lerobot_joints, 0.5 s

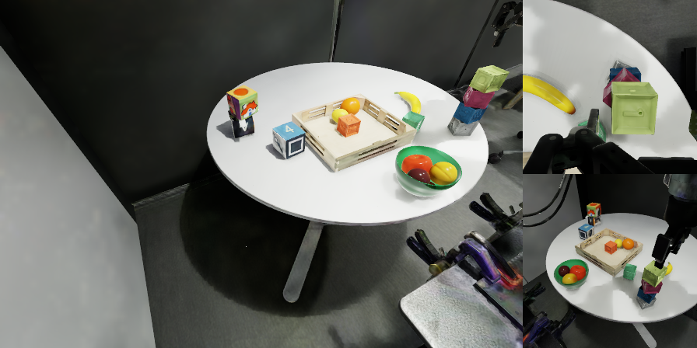R joints -43 19 9 -108 -6 127 -112, 513 -358 263, -2 -2 -100, -99 14 1, 84. Camera 144 546 568, 65 -26 -71, -43 -90 -7
{"j1.pos": -43.0, "j2.pos": 19.4, "j3.pos": 9.2, "j4.pos": -107.5, "j5.pos": -5.9, "j6.pos": 126.8, "j7.pos": -111.7, "grip.pos": 95}

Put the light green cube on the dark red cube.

{"j1.pos": -43.6, "j2.pos": 19.3, "j3.pos": 9.3, "j4.pos": -107.0, "j5.pos": -3.7, "j6.pos": 126.3, "j7.pos": -114.4, "grip.pos": 95}
